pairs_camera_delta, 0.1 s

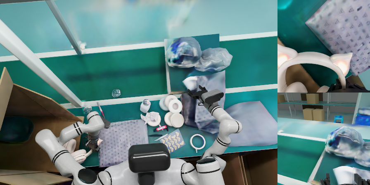R 322 -16 1122, -27 -52 81, 94 -32 11, 64. L -268 330 1138, -21 64 74, 84 51 -20, 14. Camera 1272, -1 -34 -94

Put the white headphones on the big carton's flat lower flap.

L: position x=-38 y=+9 z=-3 rotation rx=-0.1 ry=+0.9 rz=+5.0 grip=-14
